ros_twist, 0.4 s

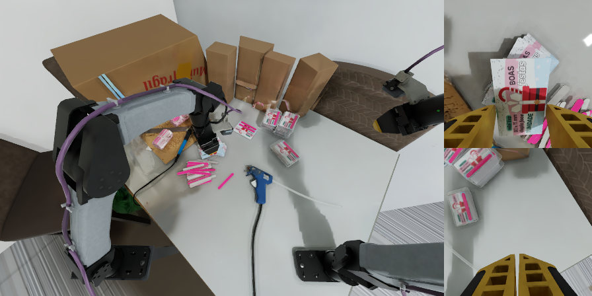R 331 -424 219, 36 14 -92, 34 -94 -1, 0. L 369 55 48, -2 -10 -99, -89 -45 7, 48. Camera 61 -2 547, 51 1 -86, 1 -100 0

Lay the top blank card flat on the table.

right_twist: {linear: {x: 0.000, y: 0.000, z: 0.000}, angular: {x: 0.00, y: 0.00, z: 0.00}}
right_gripper: {position: 0.000}
left_twist: {linear: {x: -0.116, y: 0.011, z: 0.002}, angular: {x: 0.00, y: 0.01, z: 0.12}}
left_gripper: {position: 0.043}
